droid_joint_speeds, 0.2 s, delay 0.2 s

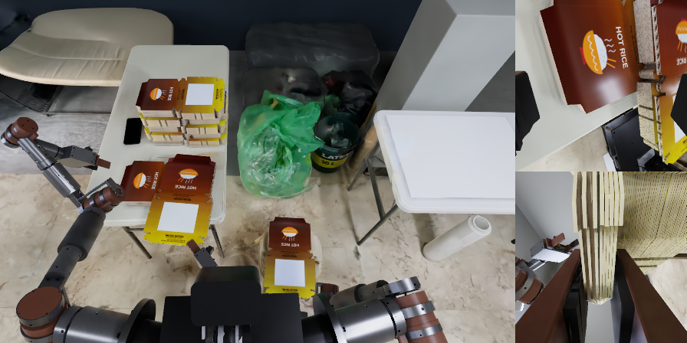R joints -85 107 24 -73 88 -41 1, 300 173 83, 78 62 -1, -1 0 -100, 11. L joints -155 -78 50 -76 -9 135 22, 574 524 208, 20 -54 -81, -25 -83 50, 72. Camera -89 -33 1169, 55 -4 -84, -3 -100 2

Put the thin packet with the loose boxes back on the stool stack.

[-0.26, -0.07, 0.09, -0.82, 0.55, 0.10, -1.03, 1.00, 0.00, 0.00, 0.00, 0.00, 0.00, 0.00, 0.00, 0.00]
